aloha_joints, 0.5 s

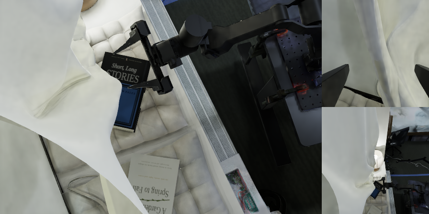R joints -7 116 80 48 -20 -16, 597 -17 306, 96 23 18, 16 -93 33, 86. Camera 596 323 1208, -6 -24 -97, -97 25 0
[-0.128, 2.031, 1.390, 0.830, -0.357, -0.282, 1.00]

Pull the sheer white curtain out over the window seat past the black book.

[-0.143, 2.127, 1.402, 1.023, -0.399, -0.319, 1.00]
